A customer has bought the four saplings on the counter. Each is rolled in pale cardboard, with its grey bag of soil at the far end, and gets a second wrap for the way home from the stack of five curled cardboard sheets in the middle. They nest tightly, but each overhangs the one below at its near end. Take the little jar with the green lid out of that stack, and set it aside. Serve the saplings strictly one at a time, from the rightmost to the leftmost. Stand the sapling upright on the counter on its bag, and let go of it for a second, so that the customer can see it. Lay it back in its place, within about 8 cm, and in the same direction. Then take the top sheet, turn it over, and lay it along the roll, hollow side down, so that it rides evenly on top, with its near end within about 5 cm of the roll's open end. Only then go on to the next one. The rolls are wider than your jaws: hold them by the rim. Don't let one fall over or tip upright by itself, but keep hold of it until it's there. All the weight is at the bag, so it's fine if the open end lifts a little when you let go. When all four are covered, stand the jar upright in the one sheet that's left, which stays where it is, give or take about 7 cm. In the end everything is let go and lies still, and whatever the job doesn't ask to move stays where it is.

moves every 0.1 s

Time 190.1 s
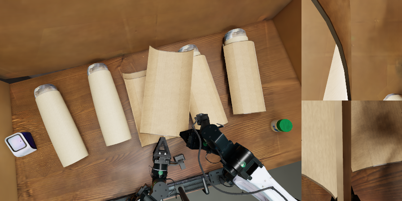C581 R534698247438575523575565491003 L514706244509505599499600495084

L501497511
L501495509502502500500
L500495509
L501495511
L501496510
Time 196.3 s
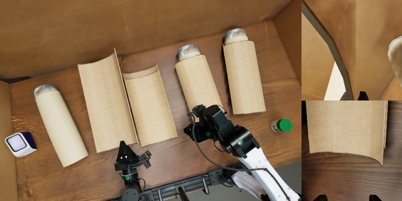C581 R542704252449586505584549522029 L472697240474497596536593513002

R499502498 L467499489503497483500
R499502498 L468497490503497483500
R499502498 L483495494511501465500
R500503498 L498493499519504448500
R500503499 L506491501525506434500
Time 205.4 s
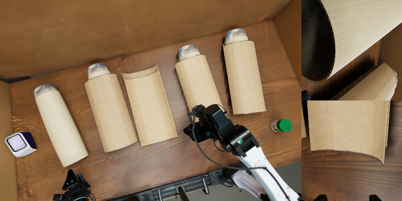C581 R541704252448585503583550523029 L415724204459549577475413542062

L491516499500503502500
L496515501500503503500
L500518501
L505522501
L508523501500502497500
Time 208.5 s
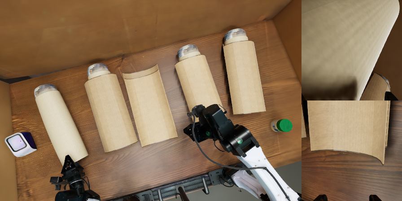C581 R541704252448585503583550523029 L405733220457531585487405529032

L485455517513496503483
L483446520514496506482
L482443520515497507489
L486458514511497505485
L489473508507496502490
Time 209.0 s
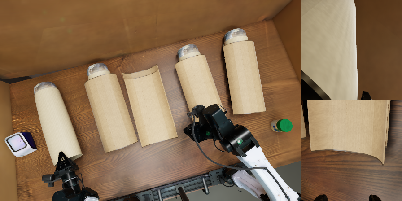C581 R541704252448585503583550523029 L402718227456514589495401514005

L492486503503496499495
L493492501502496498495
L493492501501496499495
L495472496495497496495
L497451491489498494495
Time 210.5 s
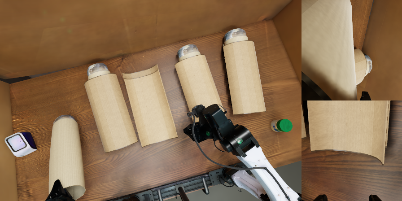C581 R541704252448585503583550523029 L420679205463562569464422550005

L525480472490489502495
L522483475491490503495
L524484476492488503495
L526485477492487502495
L529486477492485501495
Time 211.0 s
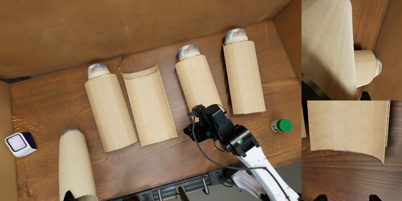C581 R541704252448585503583550523029 L433674197458569559456427553005

L530487477493485501495
L528489478495484501495
L528491478495484501495
L517492483497487501495
L505493487498490502495
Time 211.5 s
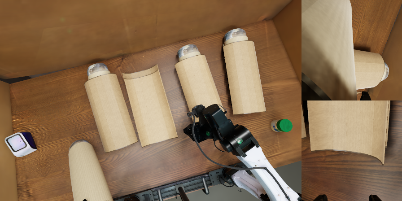C581 R541704252448585503583550523029 L446672192453572550449431551005

L495494492499492502514
L493493495498495503500
L484489506498496503500
L476485519498498501490
L475488519498497500490
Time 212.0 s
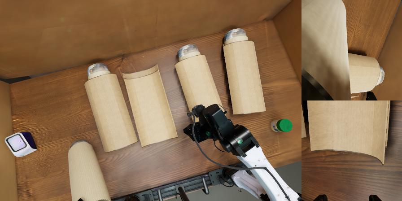C581 R541704252448585503583550523029 L443669194451572548448431551009

L471490521498496500500
L471488523499496501500
L472485524500497502500
L469486527501497502505
L467487530501497503500
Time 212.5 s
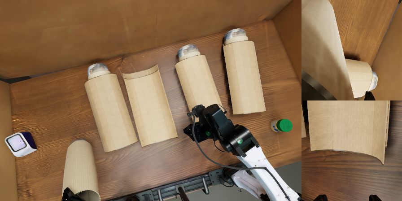C581 R541704252448585503583550523029 L432665204451574546446433551011

L467488531501498503500
L469491530500498502505
L468493532
L469493532
L470496531500498501504
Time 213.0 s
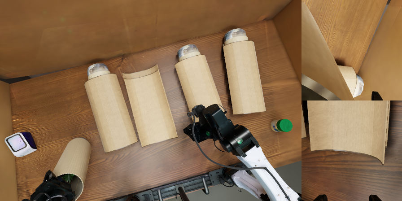C581 R541704252448585503583550523029 L420662217450574546447432550019

L469497532
L470498530
L470500531501499502504
L469501532
L475502527
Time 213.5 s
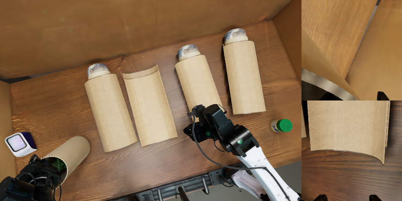C581 R541704252448585503583550523029 L409661229449572547447431549027

L475504526
L473505527
L470507530500499501505
L469509530
L479507520500500501507
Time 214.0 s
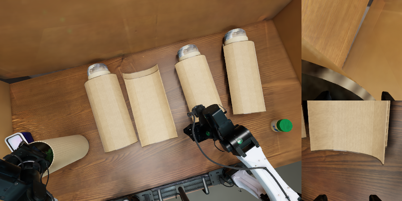C581 R541704252448585503583550523029 L398663239449572547447430548034

L489504510500500501505
L497501503499500501514
L498499502499500501513
L502487499502500504506
L506477495504500506500
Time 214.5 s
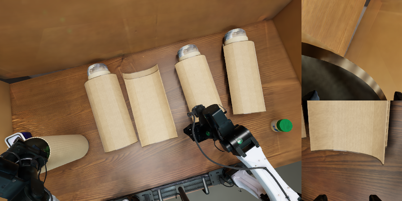C581 R541704252448585503583550523029 L397662240448571548448429548050

L510466491507500509500
L514455487509500511500
L513462488508500510500
L508477493504500506500
L502492498501500503500
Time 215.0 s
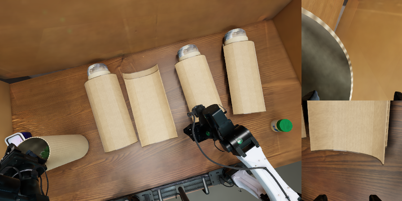C581 R541704252448585503583550523029 L401650237442561554455421541050

hold
L499501502
L499501502
L499501502
hold
hold
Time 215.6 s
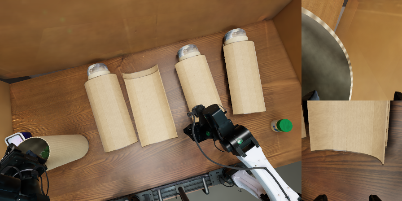C581 R541704252448585503583550523029 L401650237441561553455421541050

hold
hold
hold
hold
hold
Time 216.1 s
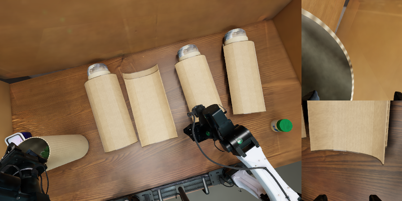C581 R541704252448585503583550523029 L401651237441561553455421542050

L501498500
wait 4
L494507504499500499500
L488515508498500497500
L485522511497500496500
L484526511497500495500
L489525507497500495500
L493528505496500494500
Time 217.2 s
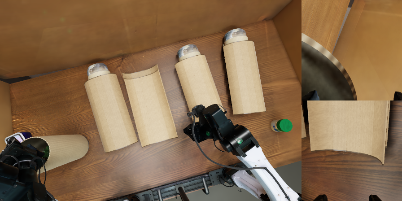C581 R541704252448585503583550523029 L397656241443564551454423544050

L500524498496501494500
L506517493497501495500
L515510485499500497500
L523500477
L532494468502500500477
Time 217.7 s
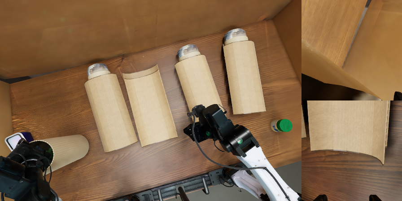C581 R541704252448585503583550523029 L400664238447570548450428548044

L535491465502500501477
L526495474502500500489
L520499479502500500486
L522501478501500499489
L527501474501500499490
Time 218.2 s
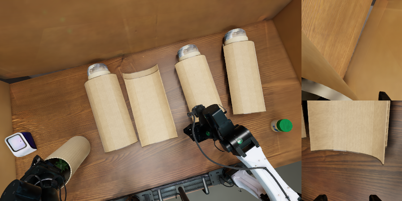C581 R541704252448585503583550523029 L413662226447569548450428548028

L527503473501500499486
L529504472501500499488
L529505472501500499490
L527507474501500499488
L528508473501500499489
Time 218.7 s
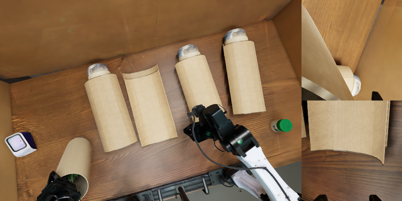C581 R541704252448585503583550523029 L425663214447570548449429549018

L528509473501500499491
L527510475501500499491
L527511474501500499493
L527511475501500499494
L526513475502500500489
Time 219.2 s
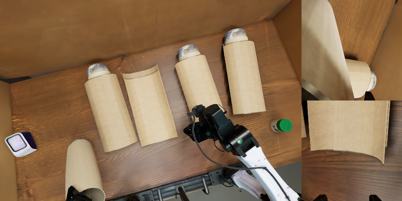C581 R541704252448585503583550523029 L438667202449572547448431550009

L527514475502500500491
L525513476503500500493
L516497485504500502494
L509483492504500503494
L505473496505500504494
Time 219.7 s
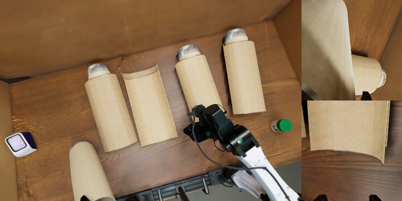C581 R541704252448585503583550523029 L446670195450573546447432551006

L503465498506500505495
L502459499508500507495
L502453499510500509495
L501459500511500510495
L501463500512500511495
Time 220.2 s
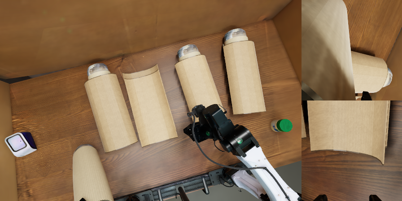C581 R541704252448585503583550523029 L446666194453577543444437554006

L501467501512500511495
L500469501511500511495
L500470501511499511495
L500470500511499510495
L500473499511499510495
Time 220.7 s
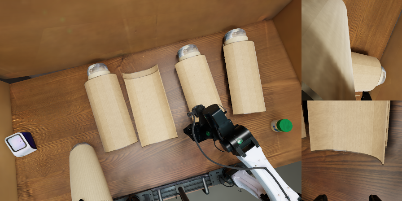C581 R541704252448585503583550523029 L446663195450574546447432551006

L501479499509499508495
L503488499505500504495
L502497499
L500504501
L499505502
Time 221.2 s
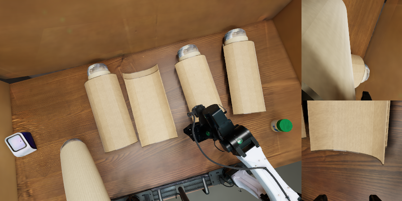C581 R541704252448585503583550523029 L446657194445567550451426546006

L499504502
L499503502
L500501501
L500501501
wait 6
L492501513501501501494
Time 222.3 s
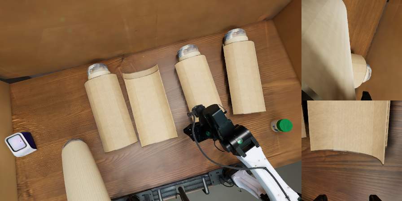C581 R541704252448585503583550523029 L446658195446568550451427547006

L485502526503502502494
L481503531503502502494
L480506533502502502494
L480507533502502502494
L482508528501501502494
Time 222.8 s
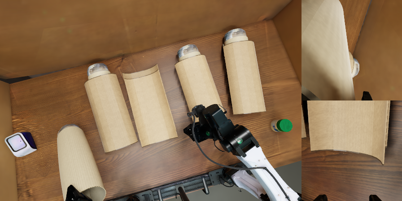C581 R541704252448585503583550523029 L438658208447563557455422544007

L480509529501501503494
L479510530502501504494
L481508527501501504494
L481509528502501505494
L481511529502502505494
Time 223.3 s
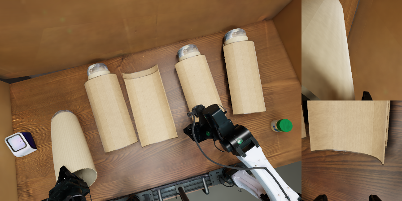C581 R541704252448585503583550523029 L430662222447559561459419543007

L483510525502502505494
L483512525503502505494
L485515526503503506494
L488512522503503506494
L488515523503504506494
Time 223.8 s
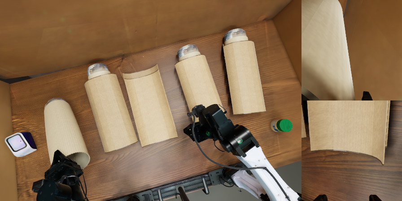C581 R541704252448585503583550523029 L421669233445554564463416539007

L488517523504504507494
L491513520504504506494
L493514519504504506494
L493515519505505507494
L493516518505505507494
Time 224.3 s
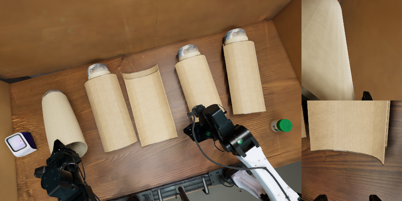C581 R541704252448585503583550523029 L415680242444548568468412536007

L495514515505504506494
L499512510504504505494
L500512507503503505494
L500511504504503506494
L499515502504504506494
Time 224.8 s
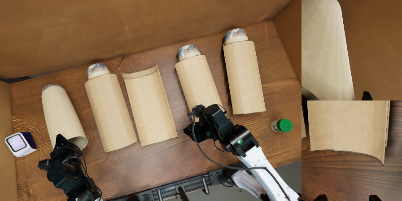C581 R541704252448585503583550523029 L413688246444542572473409532007

L499521495506506506494
L499526489507507506494
R498514495 L500528482507509507494
R496528490 L503529478506510507494
R497534486 L505525480505510506494
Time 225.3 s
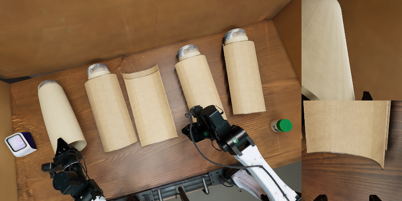C581 R540711251448585503583551523029 L409699241445527579482404521007

R499533483 L506526480505511506494
R499533484 L505528480506511507494
R500531484 L505527483506511506494
R502534486499502498505 L504527486505511506494
R502536489 L504528487506511506494
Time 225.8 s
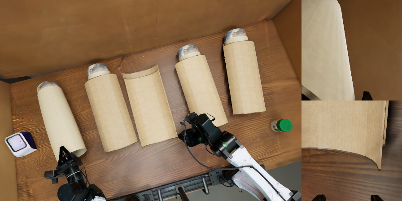C581 R539725245447585502583551524033 L407710232450514585491401511007

R503533490 L505525489505511505494
R503535492 L506525490505510504494
R503537495 L506527490506510503494
R503536495 L507526492506510502494
R504527494498501497500 L509516496503508500539
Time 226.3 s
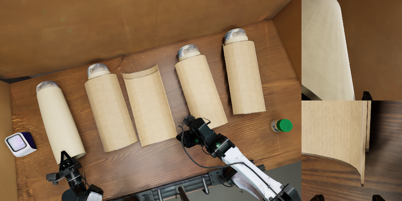C581 R539739244447585503583551523034 L404717227455500589502400500014

R504515495498501498500 L511508499501507498539
R502506498 L510516500497505493524
R502504498 L509527499495503489500
R502504499 L507527499495502489500
R502504499 L507527498496501489500
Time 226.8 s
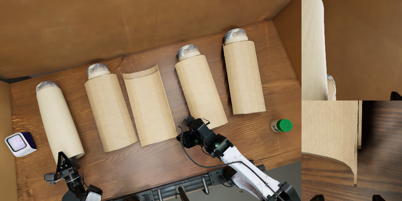C581 R539741243447585502583551522034 L405714228459495591507400497045

R501503499 L507534496489500487500
R501502499 L507541493482499485500
L508534491478499490500
L506522491478500498500
L501519492482500502500
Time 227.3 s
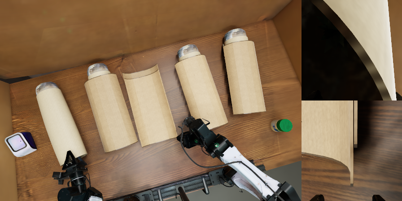C581 R540742243448585502584550522034 L409730226464527589481404522045

L496518492485499505500
L496521491488499504500
L497523490490498503500
L498524490491498502500
L501531489491498499500
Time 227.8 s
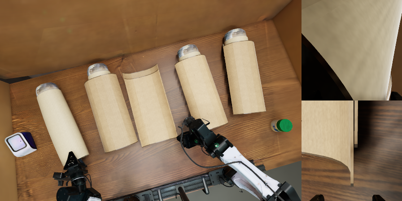C581 R540742243448585502584550522034 L409735223463535586485406532045

L502527490492499498500
L503522492494499498500
L504510494495499498507
L504502495496499497507
L508498485496499498500
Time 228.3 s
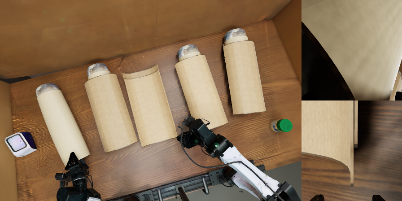C581 R540742243448585502584550522034 L410738221464540584481409536052

L508493477496499501500
L510492473496500502500
L514495477496502501500
L515497482496503501500
L514498486497503500500
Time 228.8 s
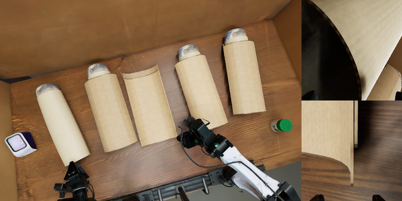C581 R540742243448585502584550522034 L412733211461544581480410539052

L512498489497503500500
L510498492497503501500
L507497494498503501500
L505496494498503501500
L503495494498502501500
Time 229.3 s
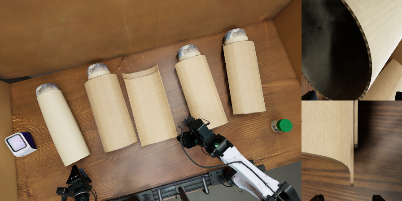C581 R540742243448585502584550522034 L416733207463548580477412542052

L502492494498502502500
L502493496499502503500
L501495499499502503500
L501498500
hold
